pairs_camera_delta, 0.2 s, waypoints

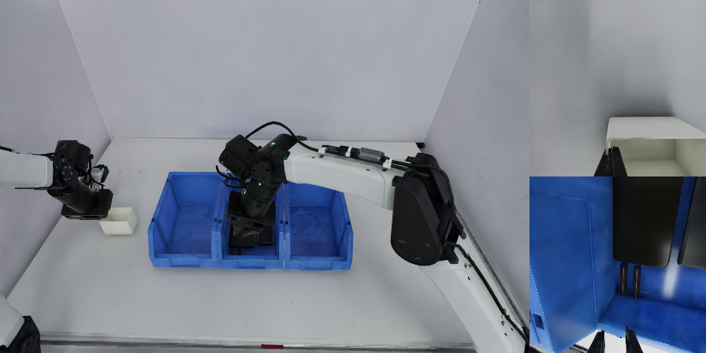R -55 124 729, -34 68 65, 94 26 22, 17. L -418 96 836, -1 42 91, 100 0 1, 2. Camera 675, 0 -76 -66

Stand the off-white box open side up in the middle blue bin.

R: position x=+22 y=-43 z=-36 rotation rx=-0.9 ry=+1.1 rz=-1.1 grip=+2 | L: position x=+4 y=-14 z=-16 rotation rx=-0.3 ry=+0.1 rz=+0.4 grip=-2
